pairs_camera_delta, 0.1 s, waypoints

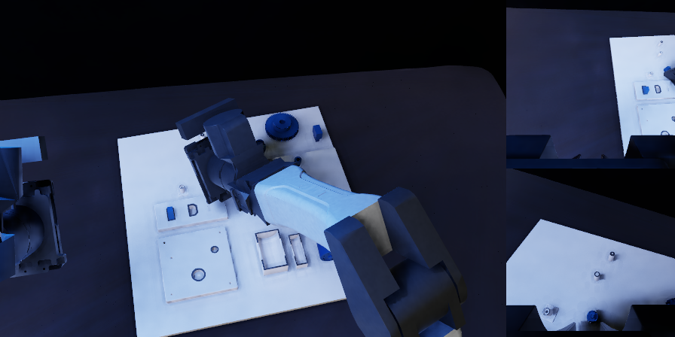R -67 23 957, -42 -17 89, 84 -44 32, 28. L -258 106 699, -11 -6 99, 99 -13 10, 23. Camera 823, 0 -58 -82

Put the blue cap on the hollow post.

R: position x=-3 y=-9 z=+12 rotation rx=+1.4 ry=-0.2 rz=+0.9 | L: position x=+0 y=+0 z=-1 rotation rx=+0.3 ry=-0.2 rz=+0.4 grip=+1
